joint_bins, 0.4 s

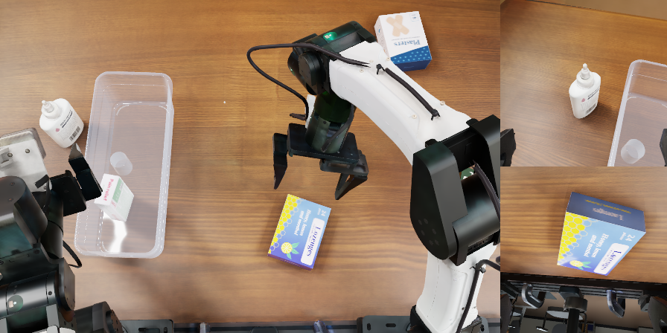R joints 27 116 90 -87 -22 27, 233 -66 115, -50 18 -85, -14 -98 -12, 94. L joints 15 31 27 -25 -1 0, 247 318 203, 84 24 -49, 28 -96 0, 95. Camera 6 38 904, 31 -2 -95, -2 -100 1

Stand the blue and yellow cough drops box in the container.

124 137 125 128 124 149 255 128 128 128 128 128 128 255
